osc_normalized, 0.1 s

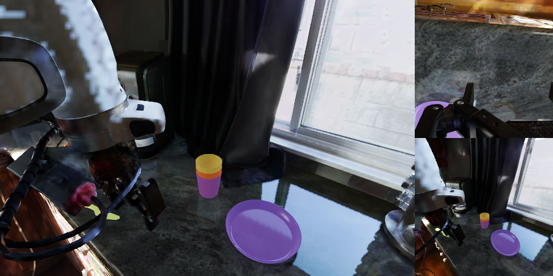R 343 -122 167, 10 -6 -99, -11 99 -7, 88. Camera 209 -399 480, 68 56 -47, 64 -77 1

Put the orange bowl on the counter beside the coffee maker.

[0.009, 0.066, -0.004, -0.005, 0.000, 0.020, -0.99]
